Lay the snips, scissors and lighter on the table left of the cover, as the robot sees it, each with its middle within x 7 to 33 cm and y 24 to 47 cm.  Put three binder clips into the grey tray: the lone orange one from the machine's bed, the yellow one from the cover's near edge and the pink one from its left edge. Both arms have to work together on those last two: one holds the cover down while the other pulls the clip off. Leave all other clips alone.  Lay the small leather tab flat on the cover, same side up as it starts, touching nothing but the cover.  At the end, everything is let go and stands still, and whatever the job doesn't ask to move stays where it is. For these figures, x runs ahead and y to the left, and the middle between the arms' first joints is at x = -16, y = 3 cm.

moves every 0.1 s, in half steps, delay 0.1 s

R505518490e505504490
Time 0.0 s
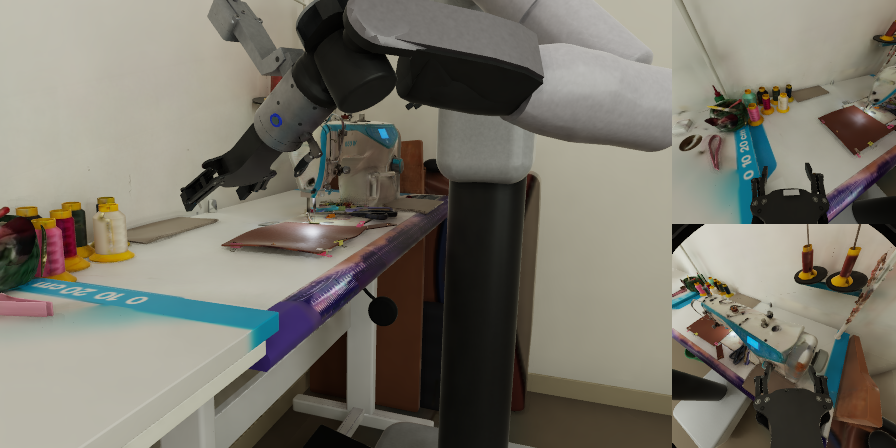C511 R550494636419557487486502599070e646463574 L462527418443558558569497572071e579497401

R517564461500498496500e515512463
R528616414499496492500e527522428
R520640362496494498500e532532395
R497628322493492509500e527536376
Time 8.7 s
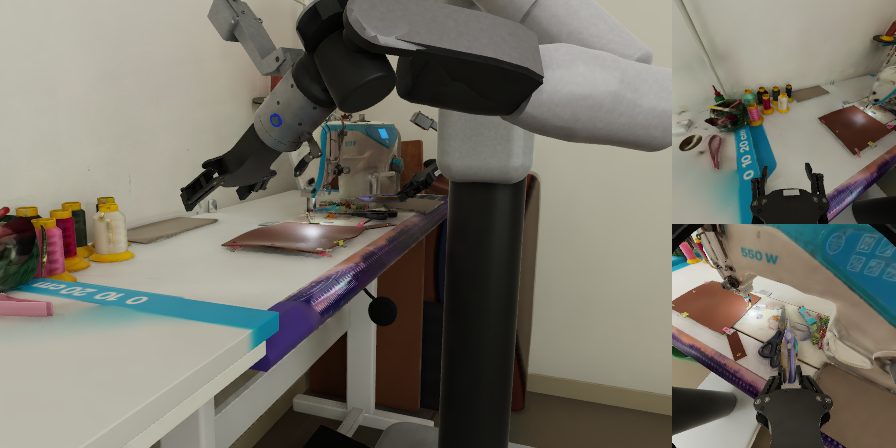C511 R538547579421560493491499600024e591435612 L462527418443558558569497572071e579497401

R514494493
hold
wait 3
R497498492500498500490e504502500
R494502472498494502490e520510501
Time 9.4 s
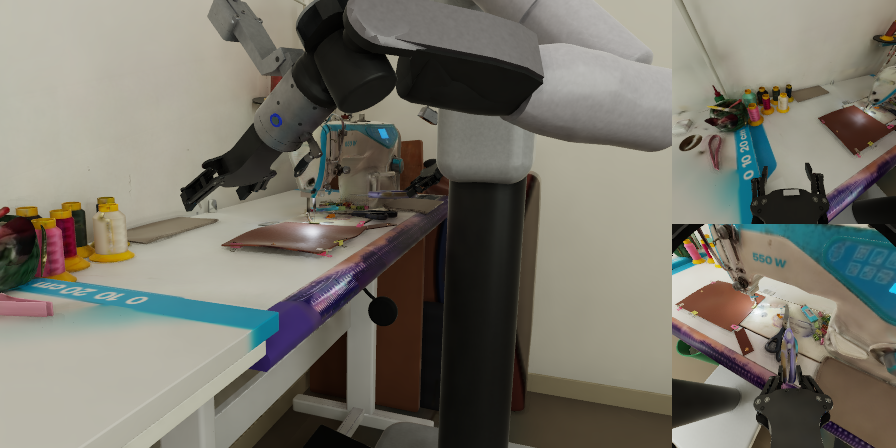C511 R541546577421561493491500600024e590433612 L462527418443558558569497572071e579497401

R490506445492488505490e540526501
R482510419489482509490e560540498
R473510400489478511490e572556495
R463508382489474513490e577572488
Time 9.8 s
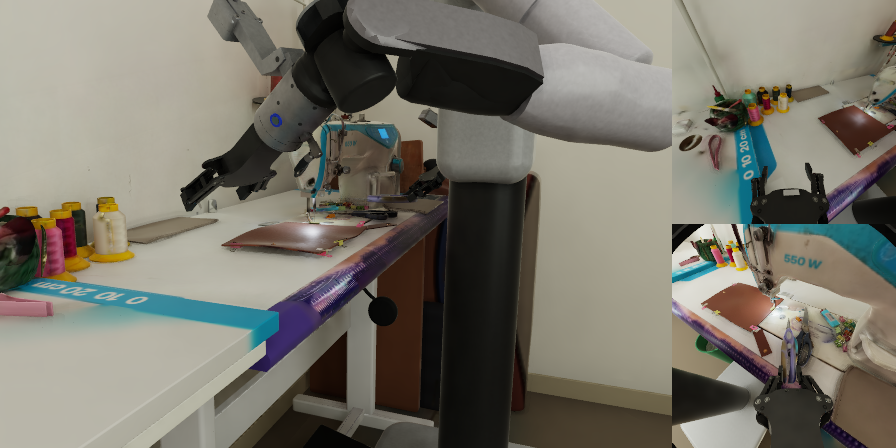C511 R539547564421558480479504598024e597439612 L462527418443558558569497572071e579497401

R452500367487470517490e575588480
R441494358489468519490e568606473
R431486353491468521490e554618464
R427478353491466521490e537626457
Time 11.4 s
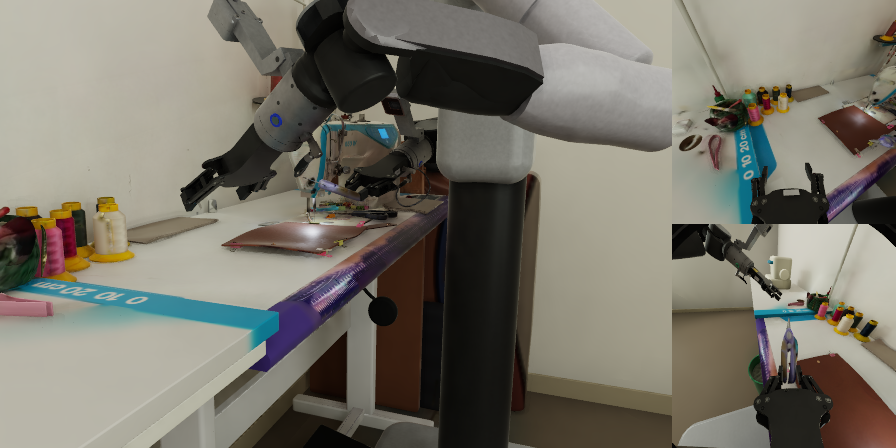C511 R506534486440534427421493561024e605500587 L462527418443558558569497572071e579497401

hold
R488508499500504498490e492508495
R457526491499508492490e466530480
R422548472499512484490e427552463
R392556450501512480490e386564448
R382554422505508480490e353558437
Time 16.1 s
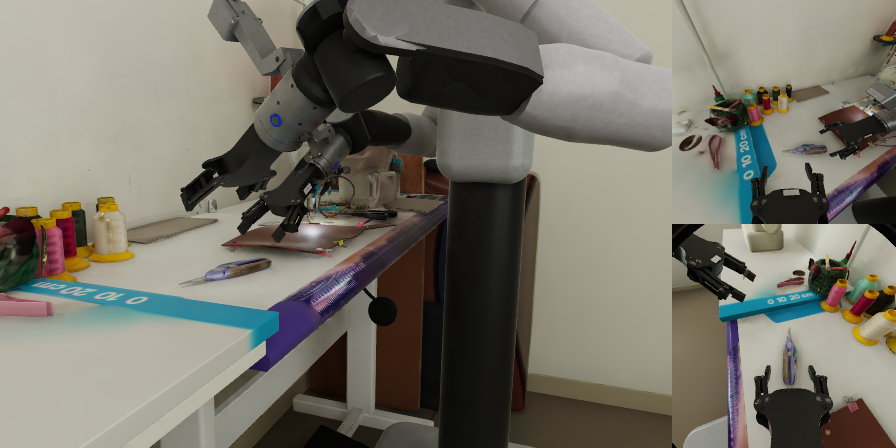C511 R469545458447560440424499565070e552510564 L462527418443558558569497572071e579497401

R527522566495512512500e551496566
R544526583493512513500e566488581
R559522598491516513500e579478590
R574514607489520511500e589464596
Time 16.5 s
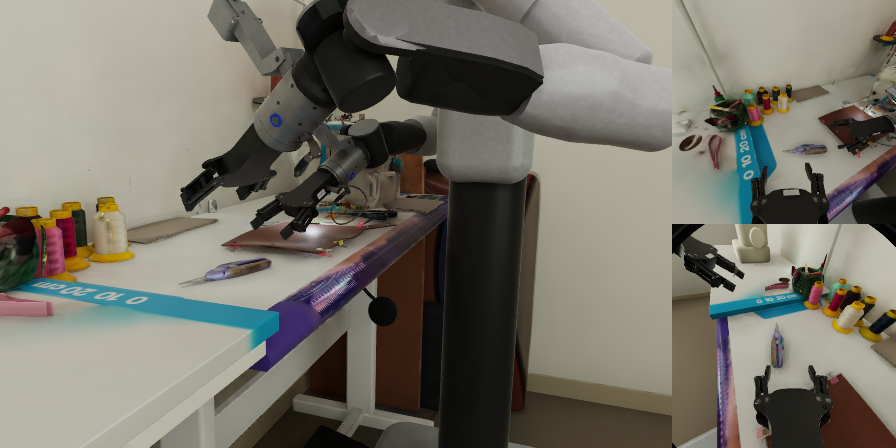C511 R474547474434549443433494574070e564506579 L462527418443558558569497572071e579497401

R588504612484524507500e595450593
R597496617482526503500e599436589
R599488619480528499500e596426581
R595480619480532495500e589418570
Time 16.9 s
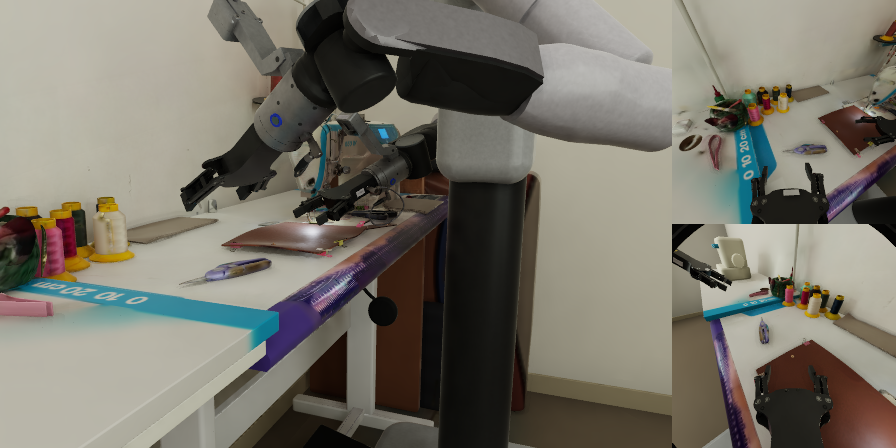C511 R488544495422538450446500584070e579497594 L462527418443558558569497572071e579497401

R589474614481534493500e580414556
R580474602483530491500e569418543
R566476585487526491500e554426532
R549482567491522493500e540444521
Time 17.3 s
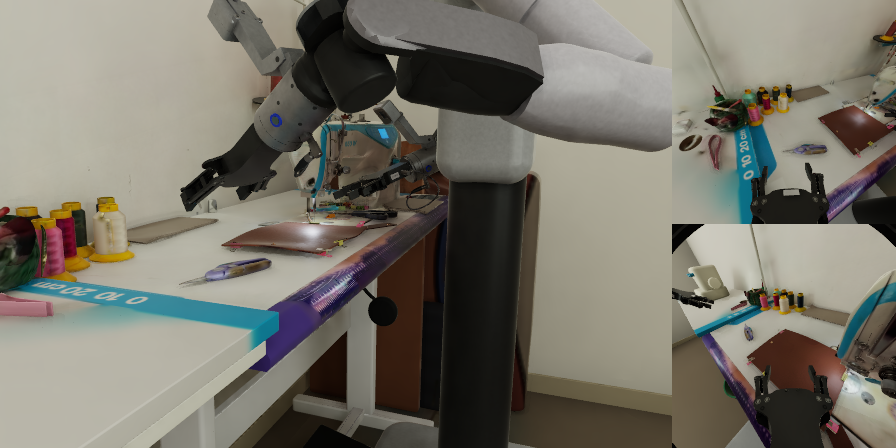C511 R503538517413534464467514593070e594482605 L462527418443558558569497572071e579497401

R531490538494514494500e523466510
R515500515498506496500e510486503
R508502501
R504502500
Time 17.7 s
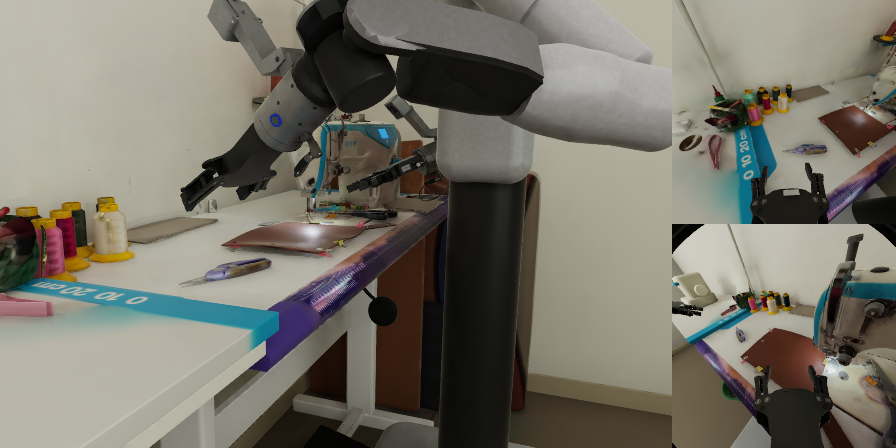C511 R508536524411536471475518595070e598475607 L462527418443558558569497572071e579497401

hold
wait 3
R501508520500508498500e506498500
R499526572505530490500e520498497
R510552638510556477500e533496492
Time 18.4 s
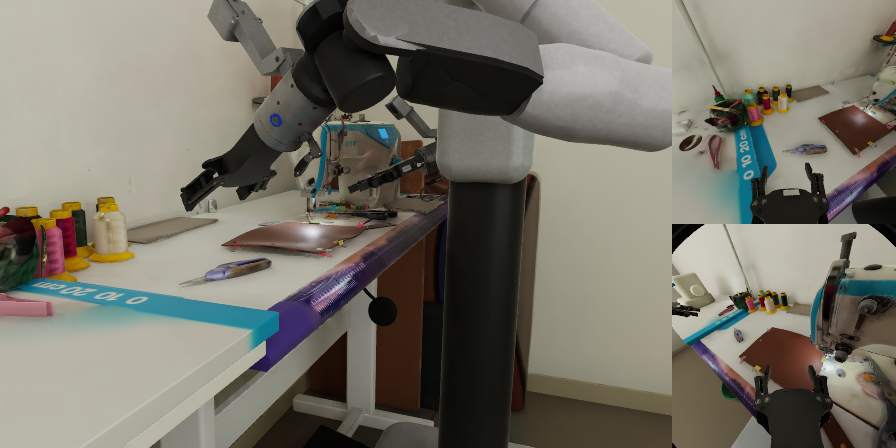C511 R508537528410537476482518597070e600475607 L462527418443558558569497572071e579497401

R539564674516570471500e543490491
R569564679518572467500e543486491
R581552648516560469500e538486493
R563530594513536481500e524488494
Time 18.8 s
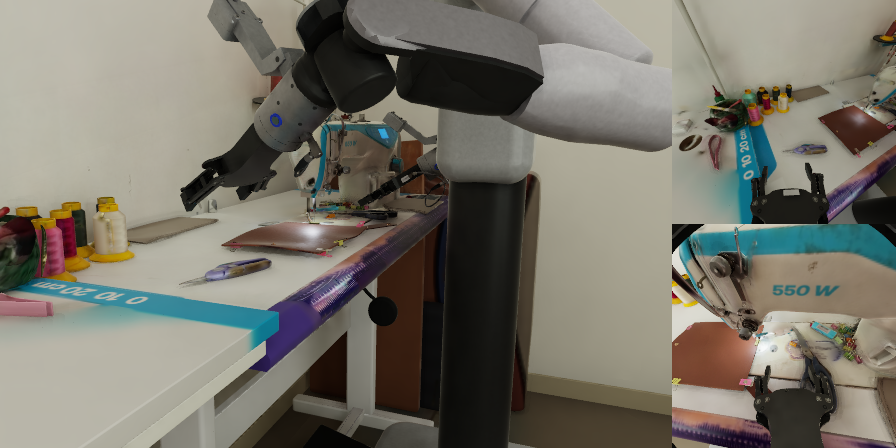C511 R517549562420555523531505595070e607474605 L462527418443558558569497572071e579497401

R529512536505514492500e512494497
R509504509
hold
hold
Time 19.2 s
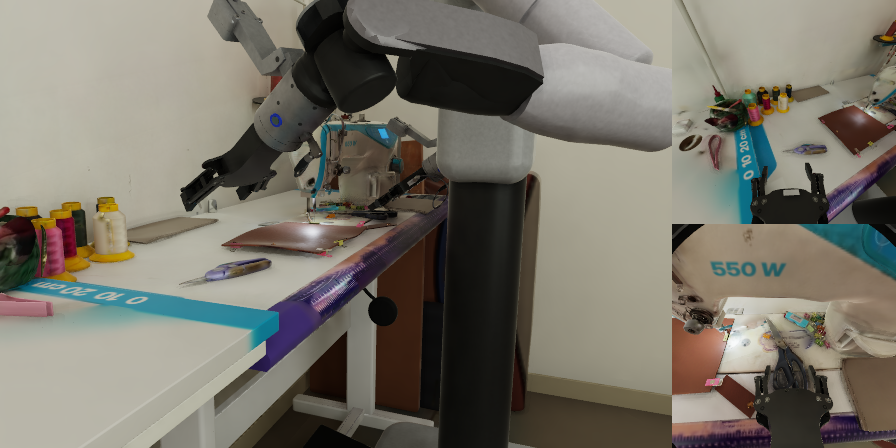C511 R523552570427559534541499591070e609472605 L462527418443558558569497572071e579497401

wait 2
R496502502
R494504502
R492506505
R490506505500498502500
R490508505
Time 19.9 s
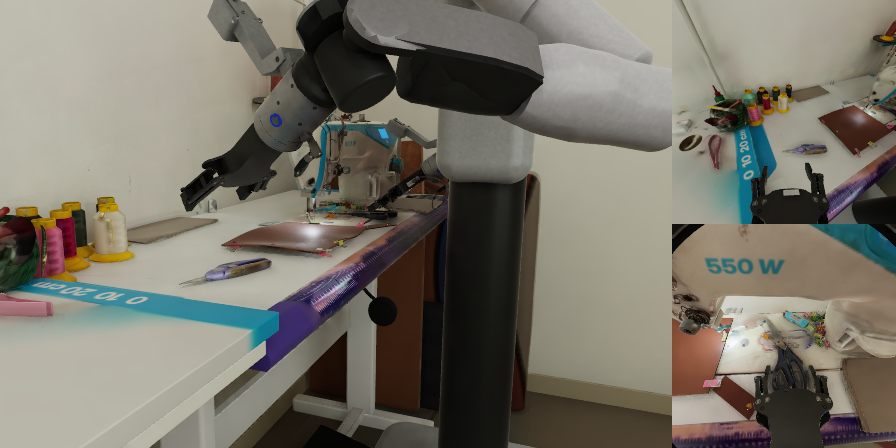C511 R522553571427559534542499591070e609473605 L462527418443558558569497572071e579497401

R492506505
R492506505
R490506503
R490506505
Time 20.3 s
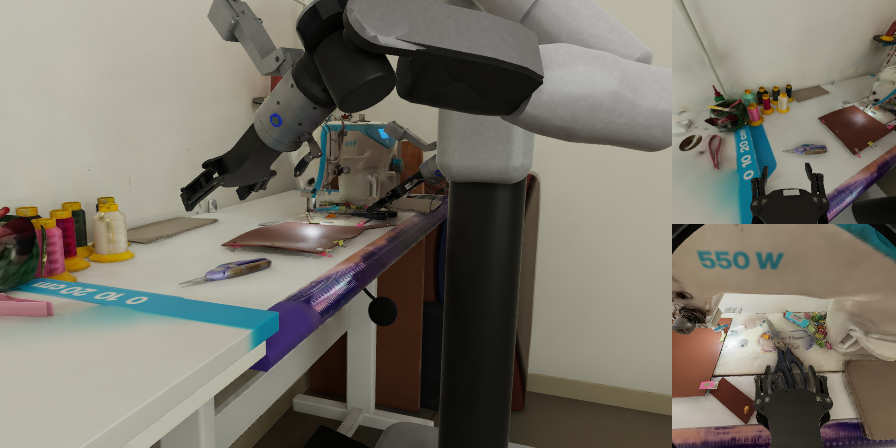C511 R521554572426559534541499591070e609473605 L462527418443558558569497572071e579497401

R490506503
R490508505
R490508503
R490506505
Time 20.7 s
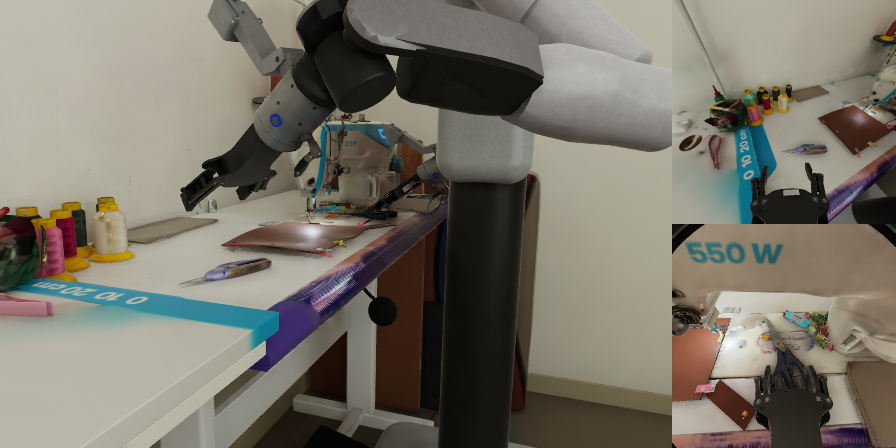C511 R520555572426559534541499591070e609474604 L462527418443558558569497572071e579497401

R490506503e508508493
R490506503e510506493
R498506500
hold
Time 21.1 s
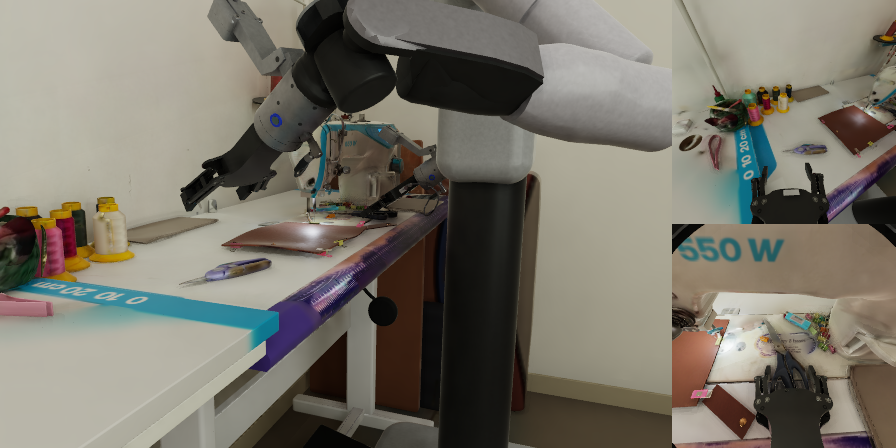C511 R518556573426558534541499591070e609476603 L462527418443558558569497572071e579497401

hold
hold
R500502500500498498460
R500502500500498498460
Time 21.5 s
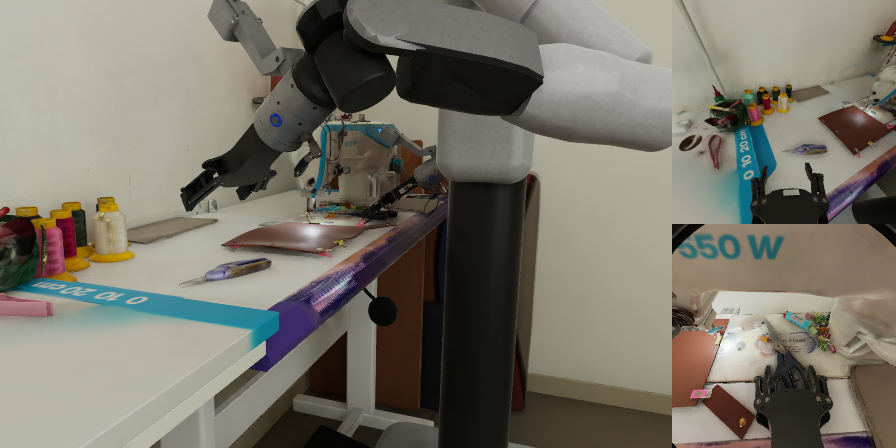C511 R518557573426559533541499591066e610476603 L462527418443558558569497572071e579497401

R498500502500500500460
R500500502500500500460
R500500500500500500460
R504490498
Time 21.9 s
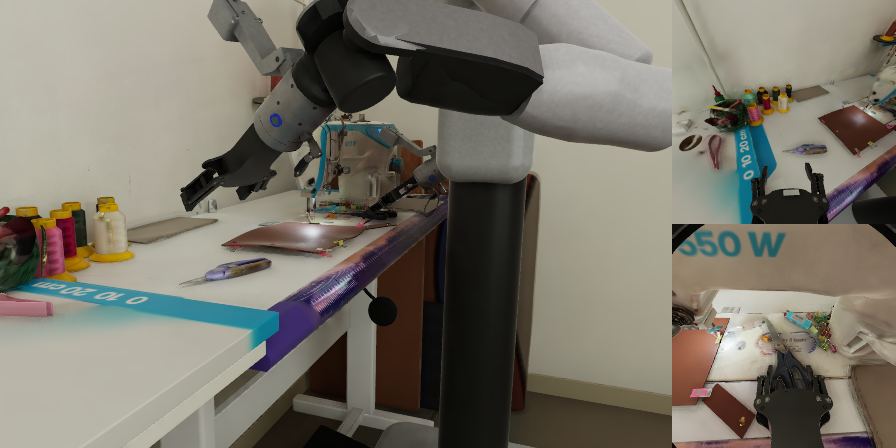C511 R518557573426559533540499591062e610475603 L462527418443558558569497572071e579497401

R510482497
R539464485502500506490
R566454473505500512490
R584458464503498508490
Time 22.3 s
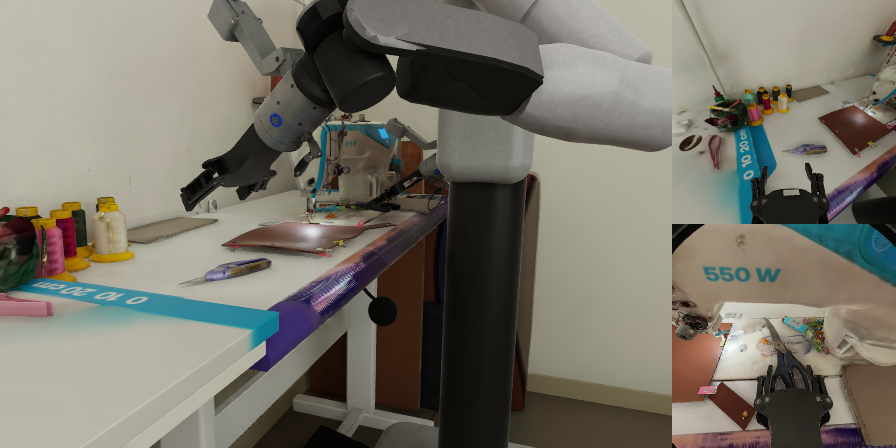C511 R522550572424554535541499591062e611472604 L462527418443558558569497572071e579497401

R584460466503498508490
R553478478
R525502488
R504500498
